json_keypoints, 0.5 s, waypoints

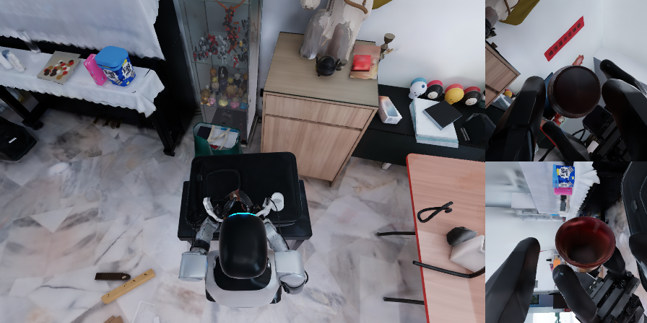R 284 1 897, 80 59 -7, 2 -13 -99, 68. L 295 31 892, 54 -66 52, -72 -5 69, 42. Camera -134 -16 1846, 53 1 -85, -1 -100 -2
{"right": {"points": [187.7, -70.4, 904.9, 283.2, 6.6, 940.5, 284.6, -5.0, 853.3]}, "left": {"points": [230.4, 110.4, 829.9, 273.0, 29.4, 913.4, 317.7, 32.6, 870.8]}}

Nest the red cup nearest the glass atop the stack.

{"right": {"points": [198.1, -60.6, 903.3, 293.7, 16.5, 939.4, 295.4, 4.1, 850.9]}, "left": {"points": [230.5, 110.6, 829.7, 278.1, 29.9, 908.4, 312.7, 32.4, 875.5]}}
